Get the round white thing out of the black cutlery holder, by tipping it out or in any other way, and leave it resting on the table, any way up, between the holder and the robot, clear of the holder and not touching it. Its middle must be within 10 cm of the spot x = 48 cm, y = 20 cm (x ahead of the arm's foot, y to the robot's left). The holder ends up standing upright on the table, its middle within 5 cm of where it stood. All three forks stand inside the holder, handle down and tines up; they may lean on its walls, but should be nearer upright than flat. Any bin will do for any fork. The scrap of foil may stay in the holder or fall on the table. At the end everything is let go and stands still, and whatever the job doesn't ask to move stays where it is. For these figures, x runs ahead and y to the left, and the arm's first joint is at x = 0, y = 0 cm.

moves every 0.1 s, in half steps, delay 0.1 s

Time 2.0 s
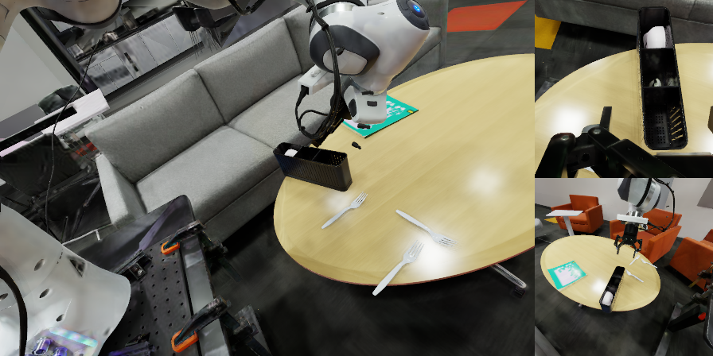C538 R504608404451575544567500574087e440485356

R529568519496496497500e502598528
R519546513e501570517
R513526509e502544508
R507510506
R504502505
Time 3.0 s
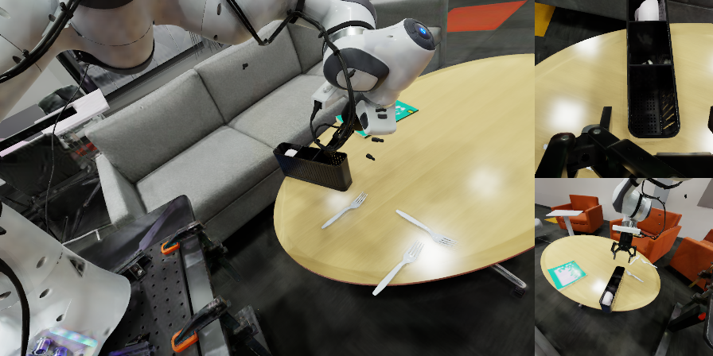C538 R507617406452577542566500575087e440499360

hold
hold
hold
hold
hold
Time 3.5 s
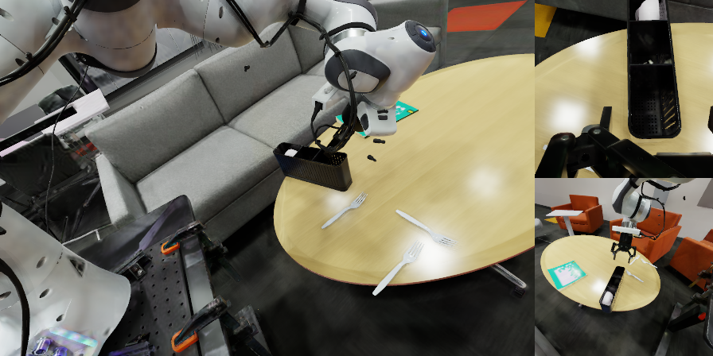C538 R507617406451577542566501575087e440500360

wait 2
R482514518
R463528538
R447542552502498499500
R441556557
R448560549
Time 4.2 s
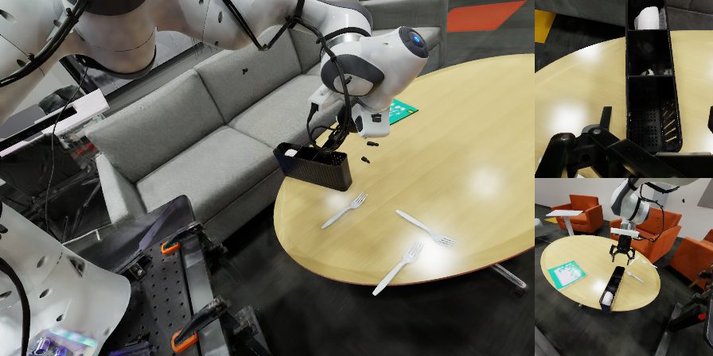C538 R502620412449575543565501576087e439502362

R458558538
R470546525
R480538518
R487530515
R489528514
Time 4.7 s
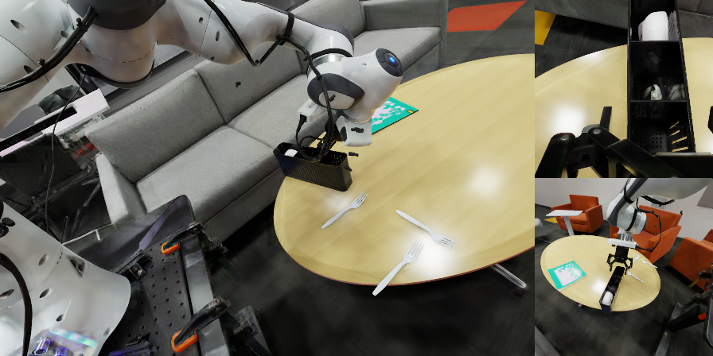C538 R496628417449575542565501576087e436505365

R489526514
R489526514
R493524512
R493524512
R493524512
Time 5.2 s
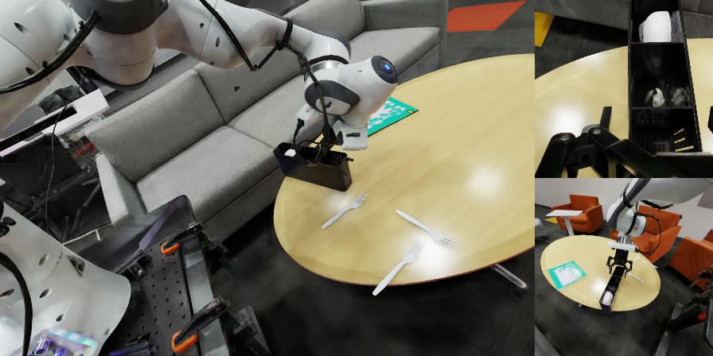C538 R494630418449575542565501576087e435506365

R494522512
R496518511
R500516509
R501512506
R501512506
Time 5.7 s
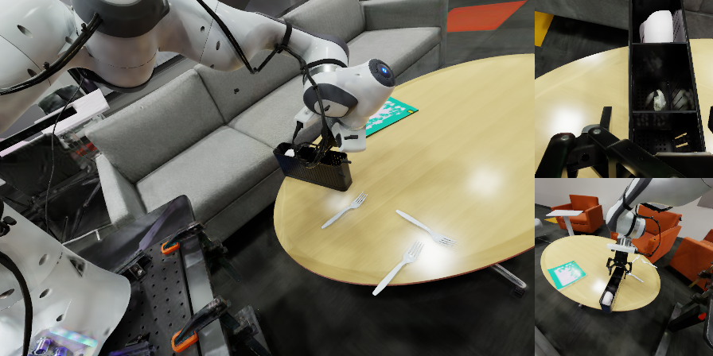C538 R493632419450575542565501576087e435507366

R498510505498500496460
R497506504499500498460
R498504501499500498460
R499502498499500498460
R501500497500500500460
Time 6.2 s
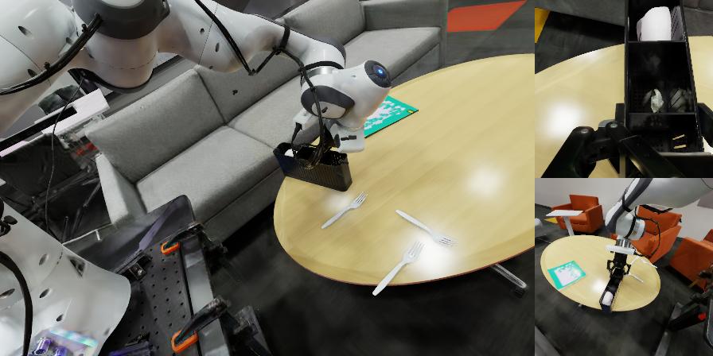C538 R493633420451577542565500576062e435507366

R500498496500500500460
R498498496500500500460
R498498496500500500460
R500498496
R498498496
R498498496
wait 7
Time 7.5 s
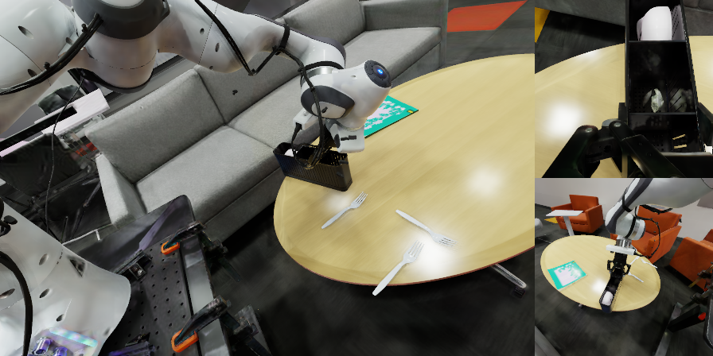C538 R493633420451577542565500576062e434507366

hold
hold
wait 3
R503460496504496494490
R506422493507494488490
R518408478515492475490
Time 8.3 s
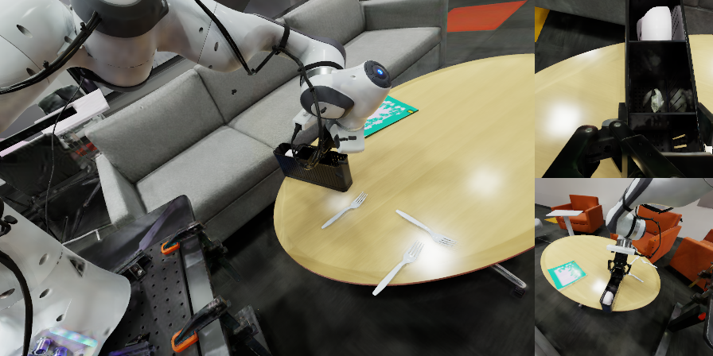C538 R494632419453577542565498576062e433504366

R528404467523488465490
R530418457529488459490
R529434453533488458490
R524450453533488458490
R524458458532486456490
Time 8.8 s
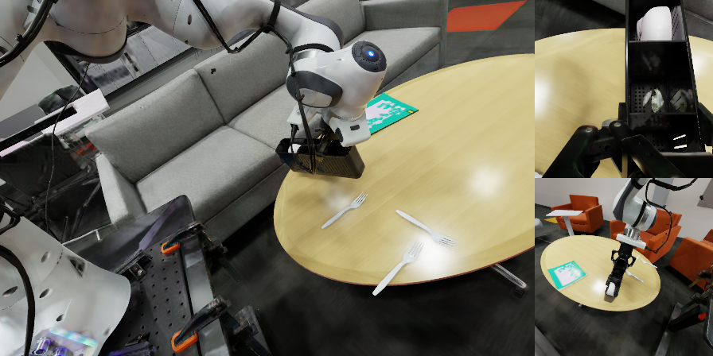C538 R500621410469581551553470579062e429490367

R522460463533486453490
R521460470533486453490
R518462474535486452490
R519464475535486452490
R517466479534486451490
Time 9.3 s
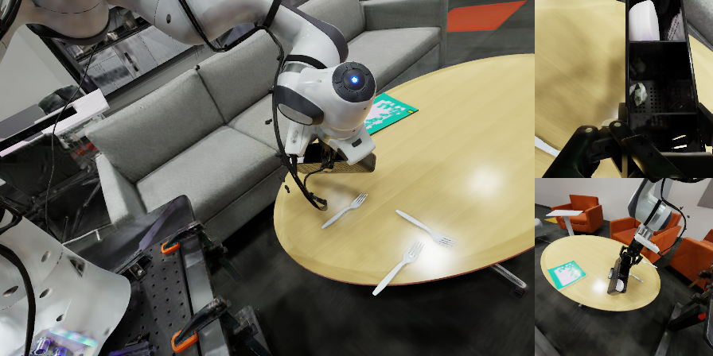C538 R501619402484577561536447577062e428484366

R518468482534488451490
R517472485536488450490
R518474487539488451490
R516478488539486451490
R518480487540486450490
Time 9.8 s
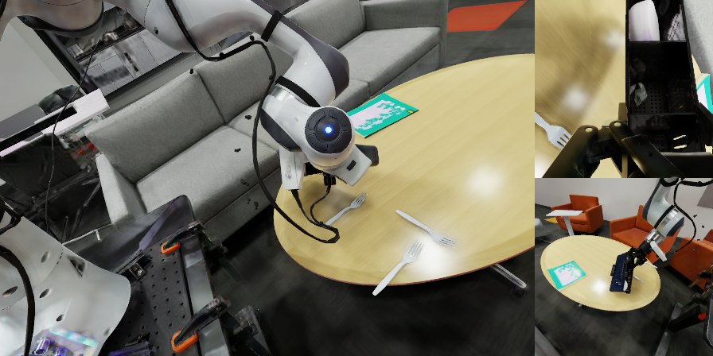C538 R499621396498569573512428569062e429482364

R517484490540486450490
R517492490539486448490
R515504490539488448490
R515514489539488446490
R513518490537488447490
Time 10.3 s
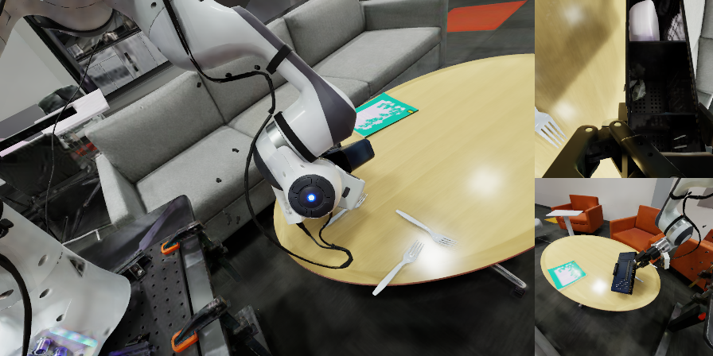C538 R495622392508552585484416552062e435485361

R512518488537488447490
R510512489537488447490
R508506489536488445490
R509498491535488448490
R513494494532490451490
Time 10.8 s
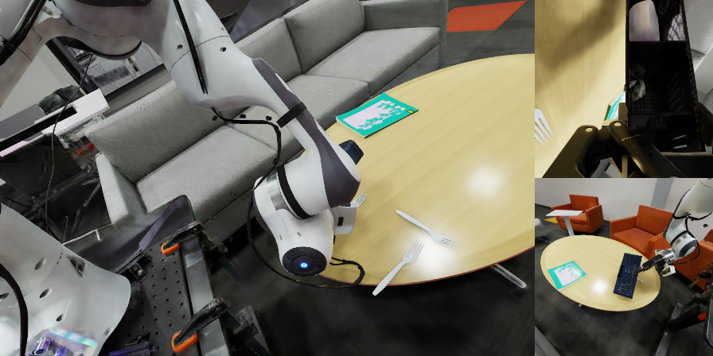C538 R489626388511531594454417533062e442497358

R516492497529492458490
R525492501523494469490
R526490503520496473490
R526488503521496474490
R523486502522496472490
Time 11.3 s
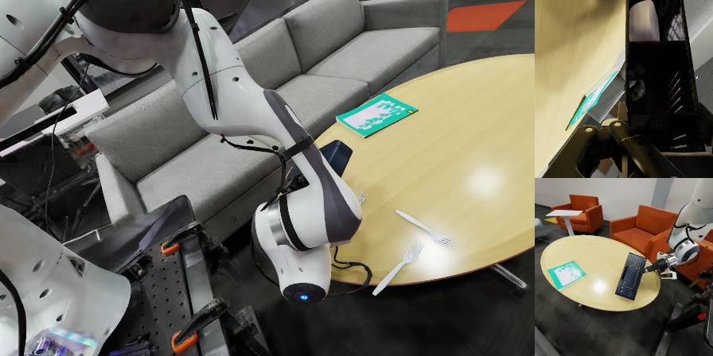C538 R486626386511522597441422524062e444503357

R524490500520496477490
R526492499518498478490
R526492499517498481490
R527492501516498483490
R528492502514500487490
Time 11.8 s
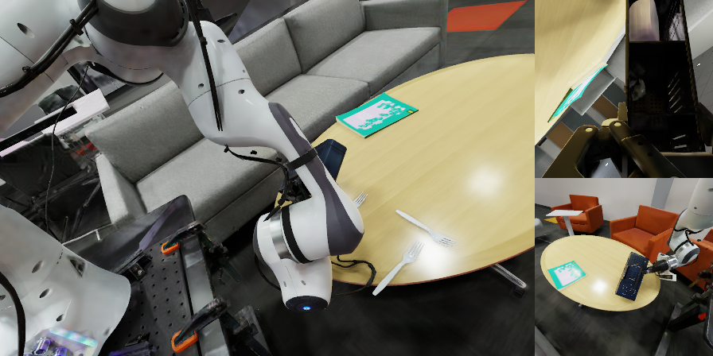C538 R485625386510515598434427518062e445507356

R530492503513500490490
R531490505511500490490
R533490504512500492490
R533490504512502492490
R529494501510502493490
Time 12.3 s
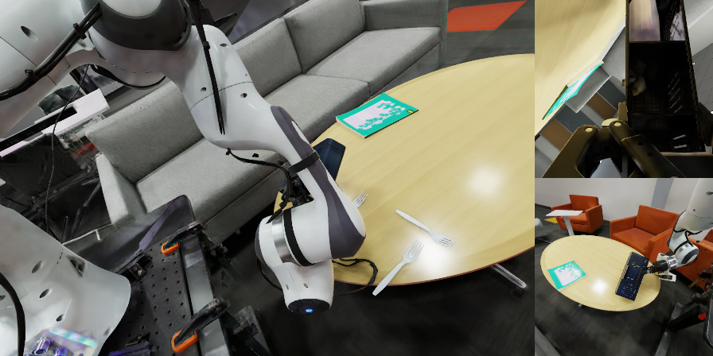C538 R486625386510513599433428516062e446509355

R520498499506502495490
R509500500
hold
R496500506
R495498504
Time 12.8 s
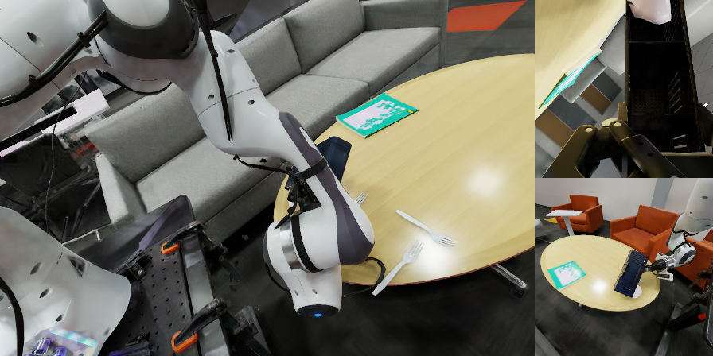C538 R489624386511509599431429514062e447511353

R496498502
hold
hold
hold
hold
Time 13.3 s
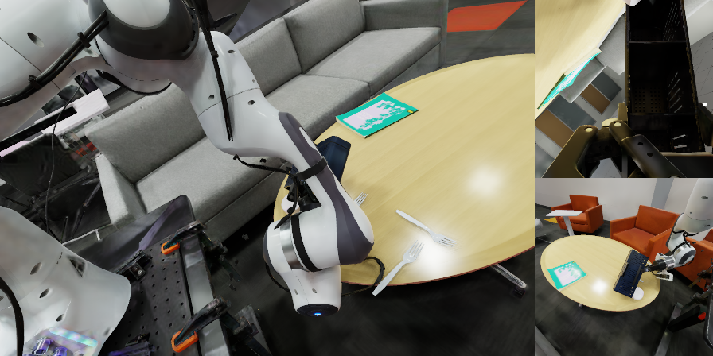C538 R489624386511509599431429514062e447510353

hold
R501482511486502513490
R503464521476504525490
R507448532466506536490
R508434540461508543490
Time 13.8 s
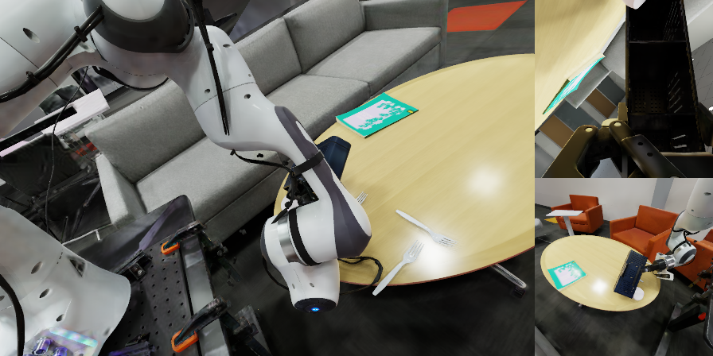C538 R489624388511516598436426519062e444504356

R506430541458510547490
R500432538459510548490
R497440530459510548490
R497446526461510549490
R500452522461510548490
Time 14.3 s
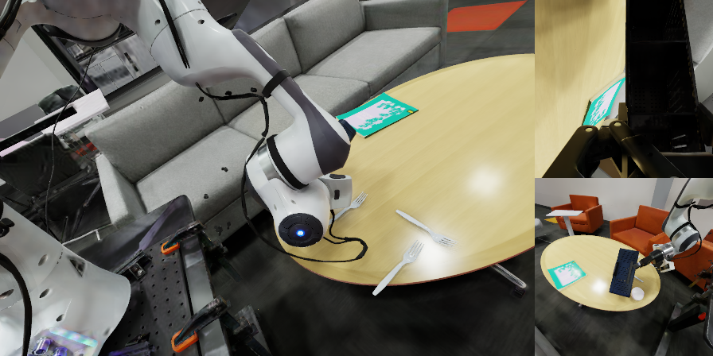C538 R491615397508543590458419542062e432484363

R502458523461512548490
R505462524460512546490
R508466527460510546490
R512472530460510546490
R519478531459510544490
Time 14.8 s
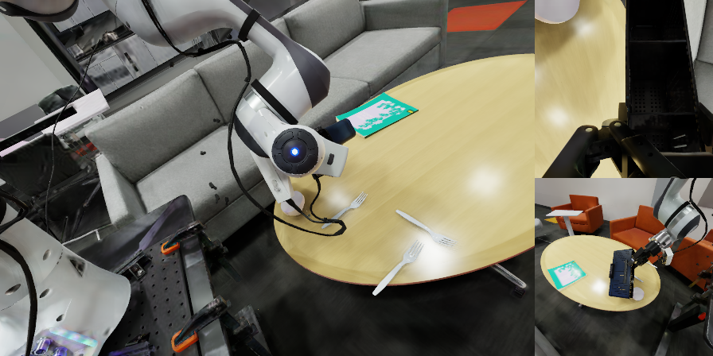C538 R489610402497563578484423562062e422473364

R522486532458510542490
R524492531458510542490
R526500532458510542490
R528510531455510541490
R532524529455510539490
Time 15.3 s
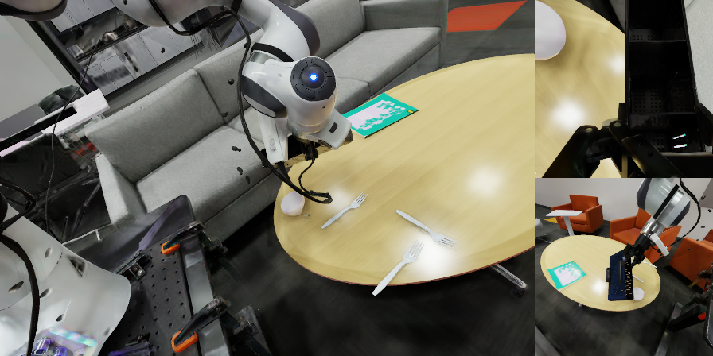C538 R489607409480576563506437578062e419473366

R531538527453510540490
R527548529454508542490
R527554529454508544490
R529560528454508544490
R533562527454508544490
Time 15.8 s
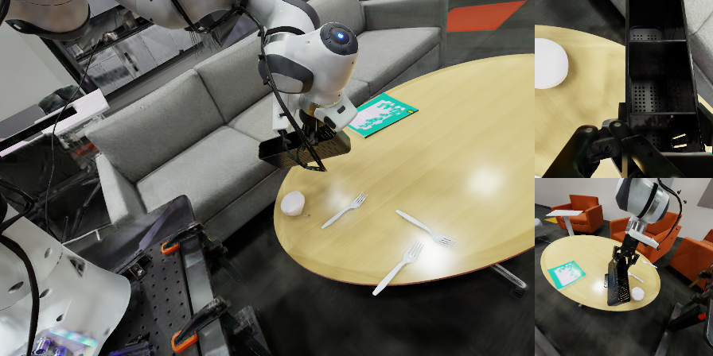C538 R490612416463581545524461589062e422484369

R532568525453506545490
R530570526453506545490
R526584523455506541490
R523594520459504535490
R519594511470502525490
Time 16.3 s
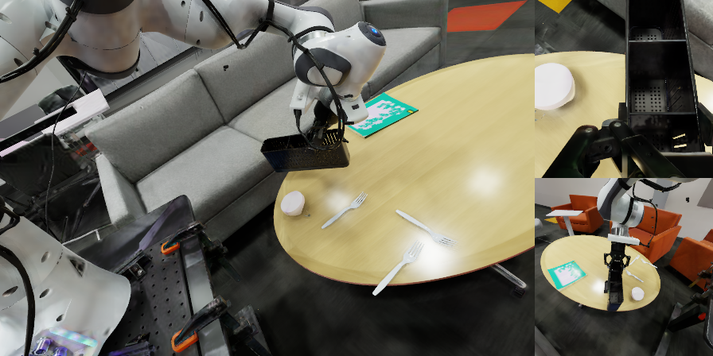C538 R492621422445578530535489593062e432503367

R514586502478498515490
R509566496486498509490
R505544496489498505490
R503522496491498504490
R501508497491498504490
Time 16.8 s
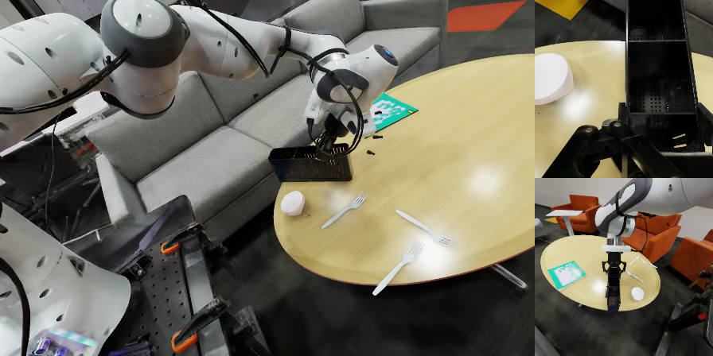C538 R494633423441577525535496593062e440520361

R500504496491498504490
R500504491491500504490
R499506489491500504526
R500506491495500504526
R500502500497500504526
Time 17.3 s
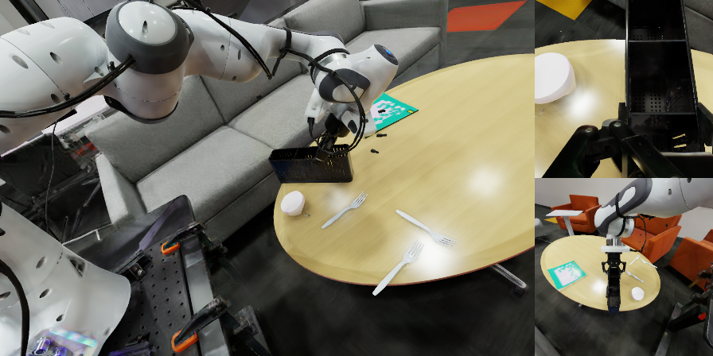C538 R494633422440577523535500593068e441522359

R502500504498498501520
R500502504500498500511
R498502505
R496504502
hold
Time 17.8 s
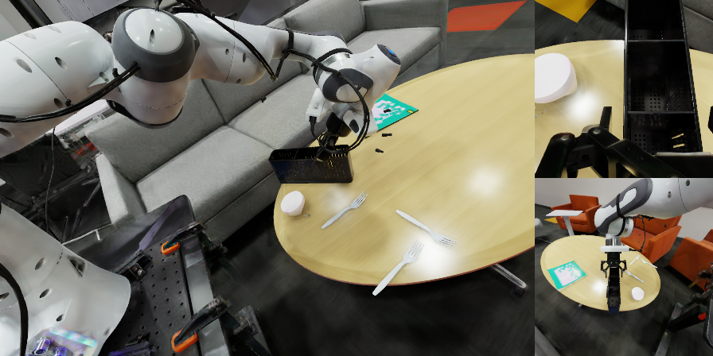C538 R494633423439576522535500594087e442523358

hold
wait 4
R512454492
R526410485501498497500
R537406458501490493490
R541416432501480488490e498406514
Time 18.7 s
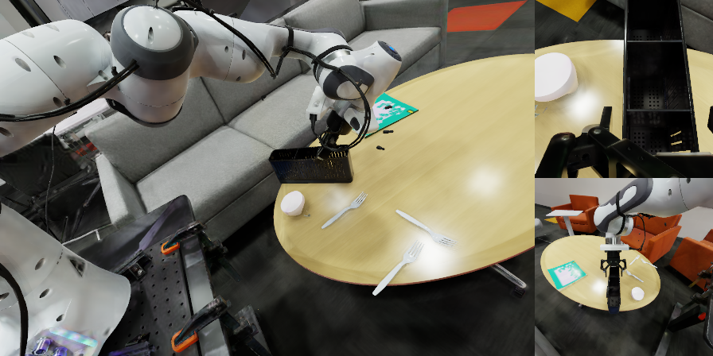C538 R497628421440577521534500594085e442521358

R536440412502474486493e493412517
R528470405504470485491
R523492405506468484491
R525506404507468481493
R527512403506468480493
